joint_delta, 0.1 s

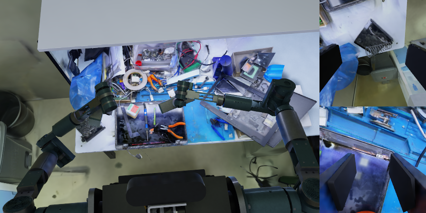R joints -23 84 5 -81 45 82 58, 488 -80 78, 39 2 -92, 29 -95 11, 36. L joints -128 -86 147 -109 -33 137 35, 410 255 189, 1 26 -97, -97 24 5, 73. Camera 7 12 1297, 35 -2 -94, -8 -100 -1

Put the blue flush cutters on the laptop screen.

R561393387378557438484499 L500500500500500500500499
